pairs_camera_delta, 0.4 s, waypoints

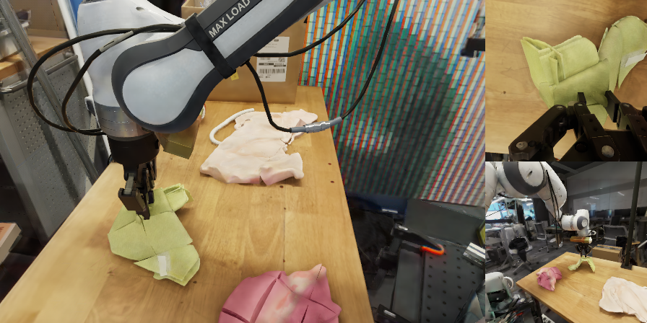R -175 82 591, -3 83 56, -2 56 -83, 27. Camera 496, 4 -82 -56

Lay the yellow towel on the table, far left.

position x=-48 y=+63 z=-124 rotation rx=+0.7 ry=-12.6 rz=-8.5 grip=-27
